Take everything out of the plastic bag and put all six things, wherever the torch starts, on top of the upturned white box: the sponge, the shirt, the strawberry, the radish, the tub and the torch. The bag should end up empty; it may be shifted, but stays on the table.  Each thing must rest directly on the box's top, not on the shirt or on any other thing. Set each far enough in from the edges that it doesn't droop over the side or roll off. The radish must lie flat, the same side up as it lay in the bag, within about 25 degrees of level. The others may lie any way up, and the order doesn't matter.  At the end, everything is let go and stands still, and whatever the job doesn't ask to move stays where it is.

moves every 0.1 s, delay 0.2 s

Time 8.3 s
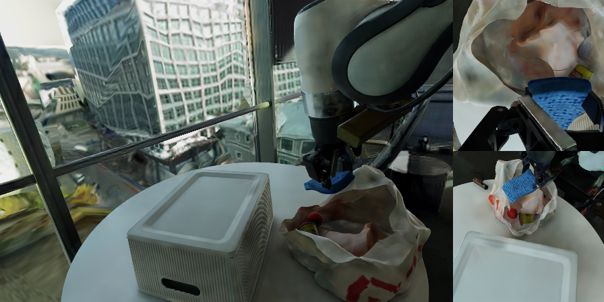C520 R552569367521596517413526458055e609446279

hold
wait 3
R487498500502502502490
R473497500503505503490
R459496499504507504490
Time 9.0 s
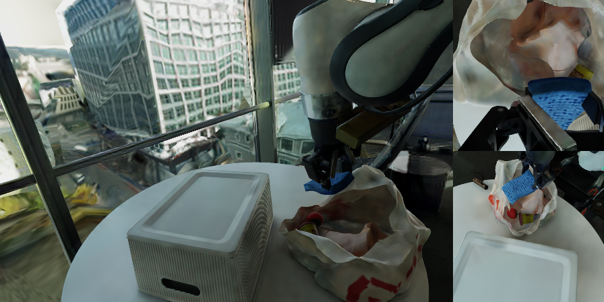C520 R551569367521596516413526459055e609446280

R451497499505508505490
R447499499505509505490
R461501501504507504490
R461502502504507503490
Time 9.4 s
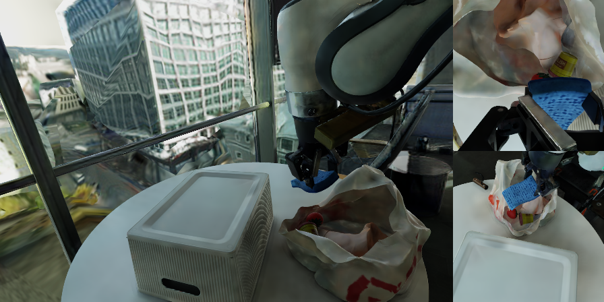C520 R541567366518596519409524465055e606447281

R460501504505507503490
R454500504506508503490
R464501504505506502490
R463502504505506502490
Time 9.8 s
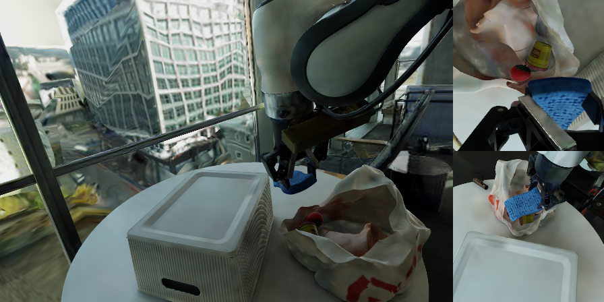C520 R529566366515597521406520474055e603448285

R462502505506507501490
R456501505507508502490
R465502504506506501490
R464502504506506501490
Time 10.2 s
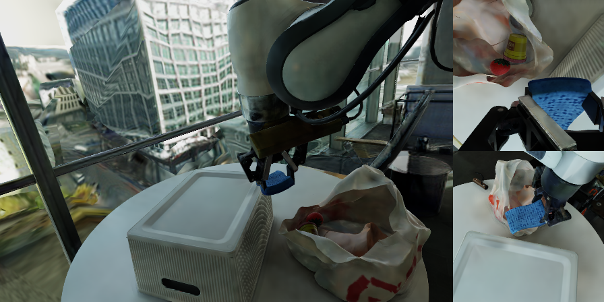C520 R517566365513596524403517482055e598449289

R462503505506507501490
R456502505507508501490
R465503505506506500490
R463504505506507501490
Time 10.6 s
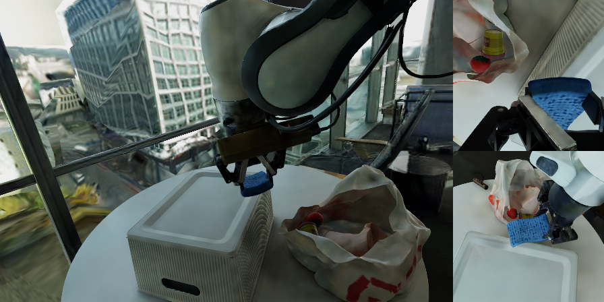C520 R506566365511596527402514490055e593451294

R460505506506507501490
R455505506507508502490
R464505505506506501490
R463507505506507501490
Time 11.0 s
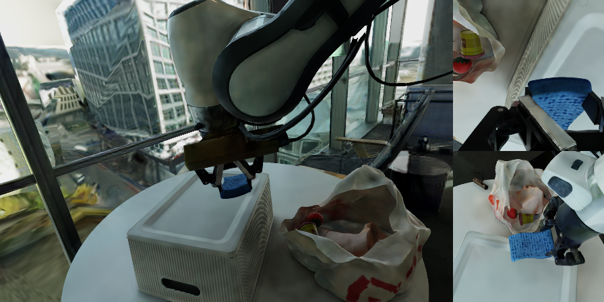C520 R494566365510595530401511498055e587455298

R460508506507507501490
R454508506508508501490
R464507506507506501490
R462509507507507501490
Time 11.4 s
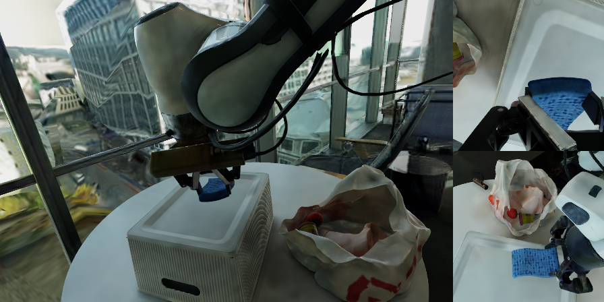C520 R483567365509594533400508506055e581459301

R460509509508508501490
R455510509509509502490
R464509508508506501490
R462510507508506501490
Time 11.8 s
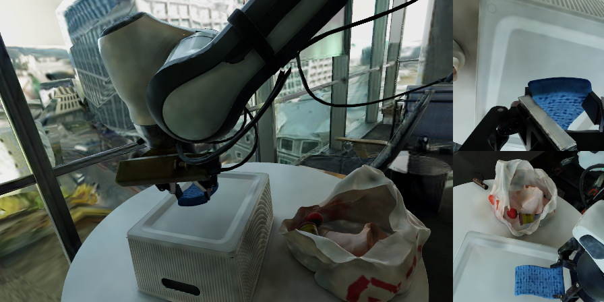C520 R472568364509593535401504514055e573464304

R459510508508507501490
R454510509509508502490
R462509508508506501490
R468516508508506501490
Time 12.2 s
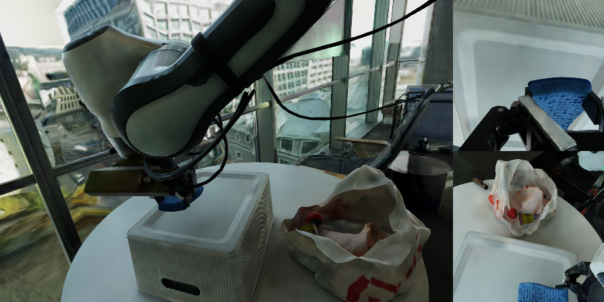C520 R461570364509592538402500521055e565471305

R475520509508506501490
R479522509508506500490
R482521508508505500490
R486515507508503500490
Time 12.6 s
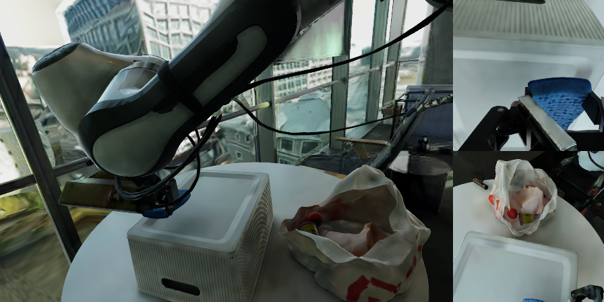C520 R452574364509591540404497528055e558479306

R490513507507502499490
R494510506506501499490
R496510506506500499490
R498510506506500499490
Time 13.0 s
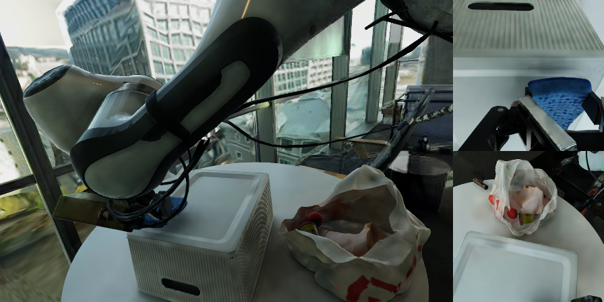C520 R449580364510590542405495532055e554484306

R498510506506500499490
R497511505506499499490
R496509505506499499490
R496507505506499500528
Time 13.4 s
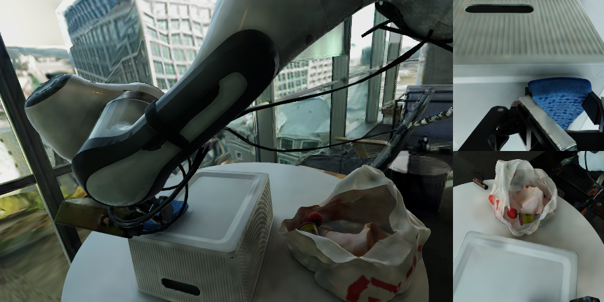C520 R449582365511590542406495534055e553486306

R496505505506499500528
R496505505505498500528
R496504505505498500521
R496503505505498500513
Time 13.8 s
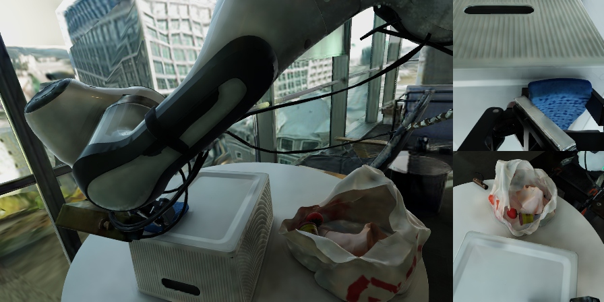C520 R449583365511590543406495534065e552486306

R496503503504498500500
R497502502503499500500
R498501501
hold
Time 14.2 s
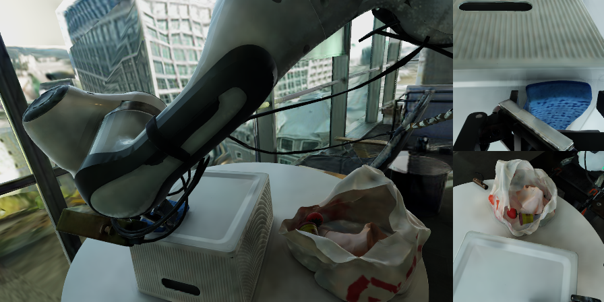C520 R448584366511588546406495533082e552487305

hold
hold
hold
hold
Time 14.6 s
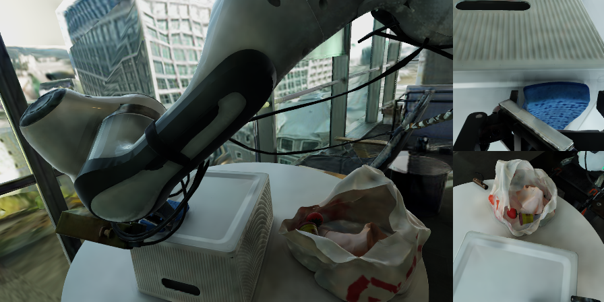C520 R448584366511588547406494532082e551487305

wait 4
R500487493
R500474486
R515473488498498500500
R533475490496497499500
R549480494494497497500
R559488497492495497494
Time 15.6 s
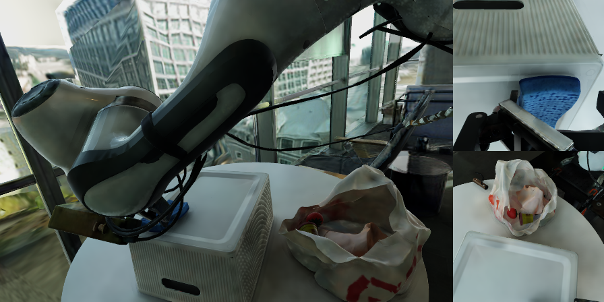C520 R447580365509587548405492532082e552485304

R564493498491494498494
R566497497490494498500
R554497493492495498500
R553497491492495498500
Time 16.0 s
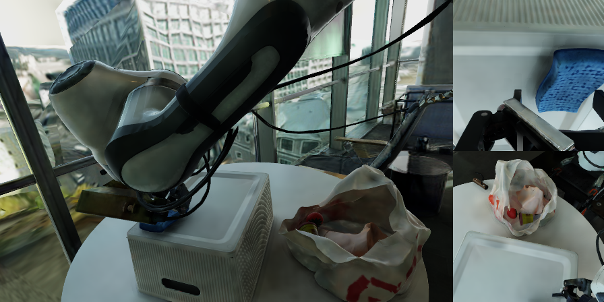C520 R458577369509589545405495529076e560476305

R553497490492494499500
R557497491491494499500
R549496492492495499500
R551495493492495499494
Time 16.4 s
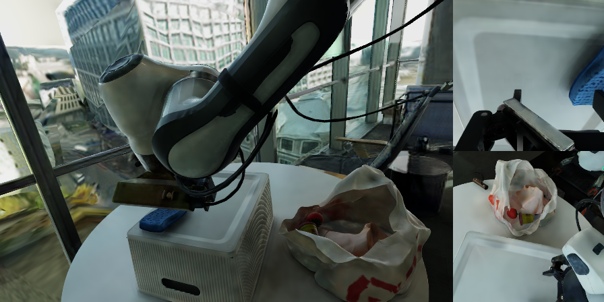C520 R471578371508591541403497526076e568469306

R552496492492494499494
R556497493492494499500
R546496492493495500500
R548496493493495500500
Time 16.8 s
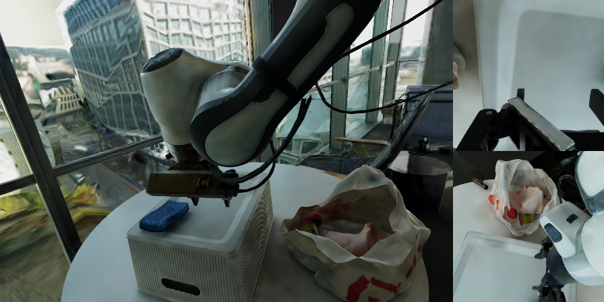C520 R483579373508593536403500522070e575464306

R549496493493495500500
R554496494492494500500
R545495493494495500500
R546495494494495500494
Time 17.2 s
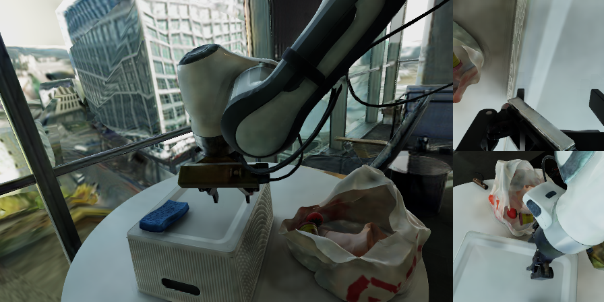C520 R495580376507594532402501519070e582460305

R548496493493495500494
R552498495493494500495
R544497495494495500500
R545497496495495500492
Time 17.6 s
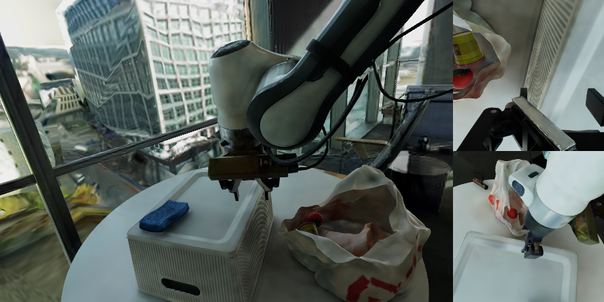C520 R507580378507596527401503515064e587456303

R546498496494495500492
R551499497494494500494
R543498496495495501500
R543501496495495501500
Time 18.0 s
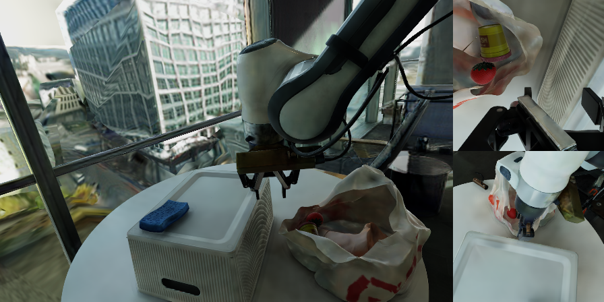C520 R519581380507597523401505511056e592454302

R542503495495495501500
R541504495495495500500
R538503496495496500500
R528500494496497501500
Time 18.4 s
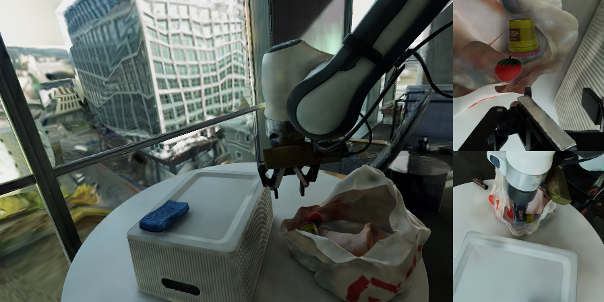C520 R530583382507598519400505507056e596453301

R523500493497497501500
R519500493497497501500
R518501492497497501500
R516500493497498502500
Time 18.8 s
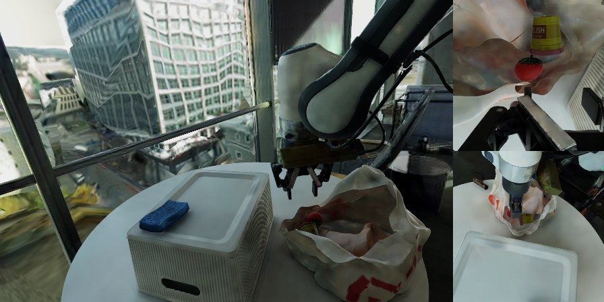C520 R538585383507599516400507505056e598453301

R515500493498498502500
R515500493498498502500
R514500493498498501500
R514500493498498501500
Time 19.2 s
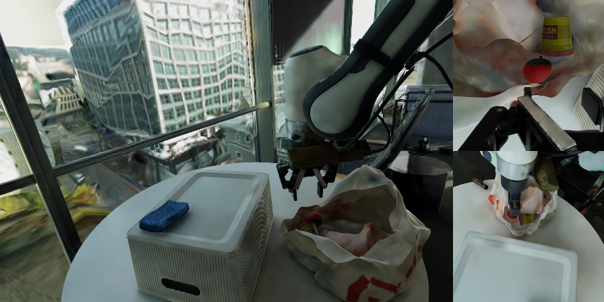C520 R541587384507599514400506503056e598453302

R511499493
R508498493
R506497492
R505497492
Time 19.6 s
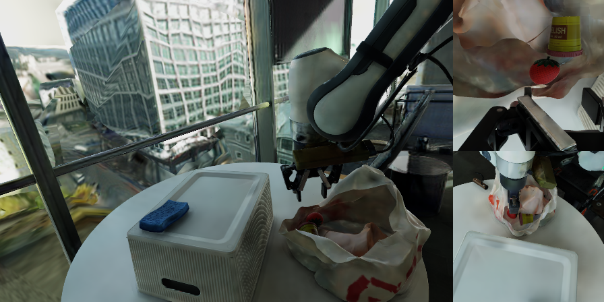C520 R543588384507599513400507502056e599453302

R505497492
R505497492
R505496493
R504495495
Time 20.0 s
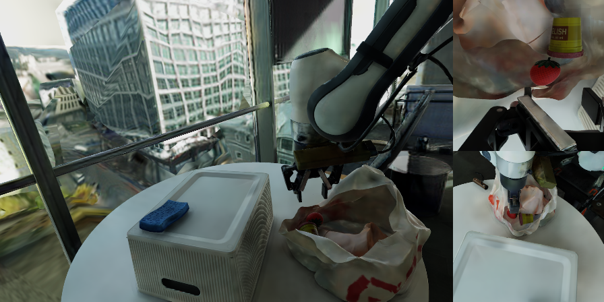C520 R544588384507599513400506502056e599452302

R503496497
R501497498
hold
hold
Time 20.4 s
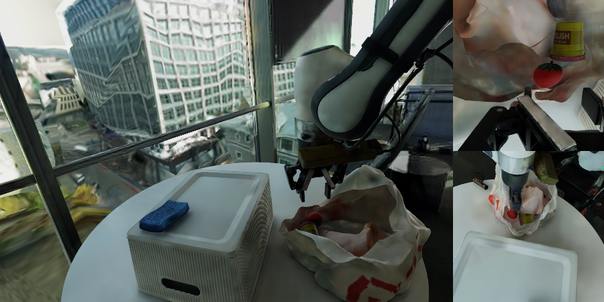C520 R545587382506599512400506501056e600452300

R498502500
R498502501
R498502501
R498502501
R498502501
R498502501
R498502501
R498502501
R499502501
R499501501
R499501502
R499500502
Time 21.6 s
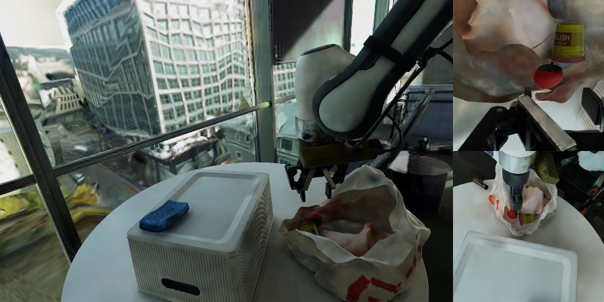C520 R545587382506599512400506501056e600451300

R499500502
R499499502
hold
hold
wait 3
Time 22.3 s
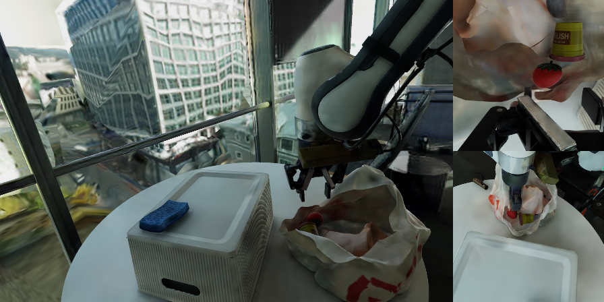C520 R545587382505599512400505501056e600452300

hold
R501510501
R502520502
R503531504
R503537506
R504535507
R504530508
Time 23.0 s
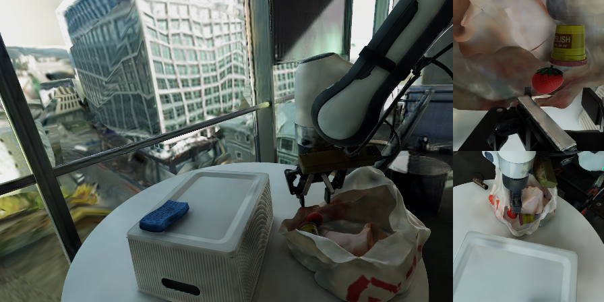C520 R545592382505599511400505501056e599453303

R504524509
R504519509
R503513508
R503511506
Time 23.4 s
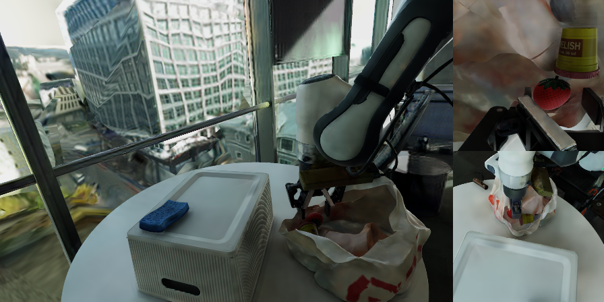C520 R545601383505599510400504501056e596456310

R503509506
R503509505
R503510505
R503510505
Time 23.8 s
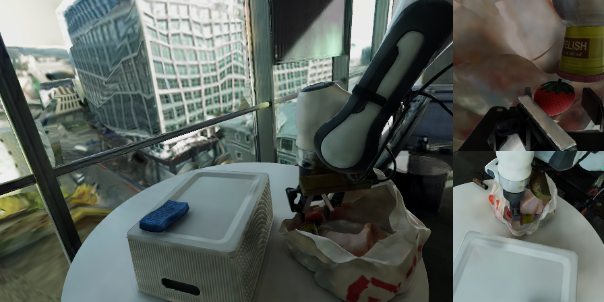C520 R545605384504599510400504501056e595458312

R503509505
R503506505
R502503504
R502501503
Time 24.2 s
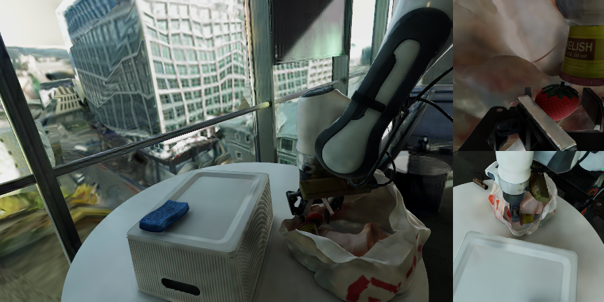C520 R546608384504599510400504501056e594459314

R502500503
R502500503502499499460
R502500502502499499460
R501500501501500499460
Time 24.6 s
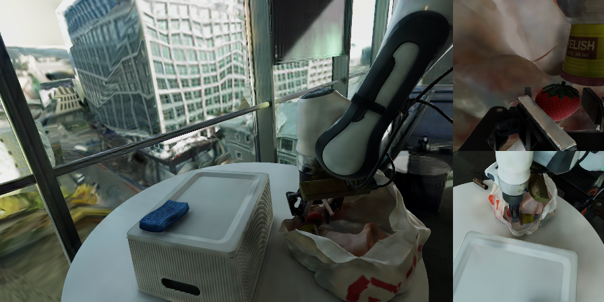C520 R546608385505599511400505501055e594460315

R501500500501500499460
R500500499500500500460
R500500499500500500460
R501500499500500500460
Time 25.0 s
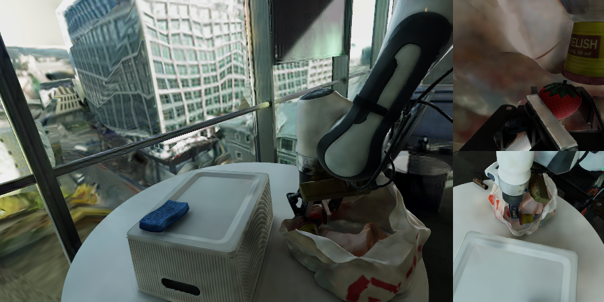C520 R546608385506599512400506501042e593460314

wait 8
R500490498
R499480496
R499462493502500501490
R499446488503500502490
R502434481508499503490
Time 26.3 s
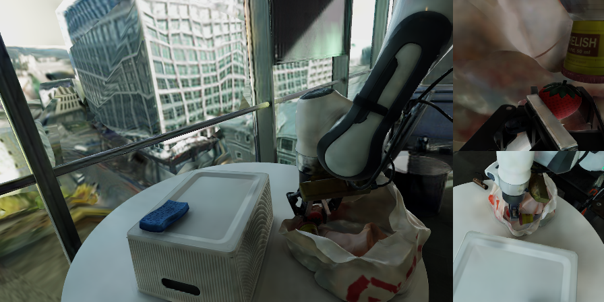C520 R546607386505599513400505501042e594459313

R505429474512499505490
R508437472513500505490
R509446473513500505490
R510465479508500503490
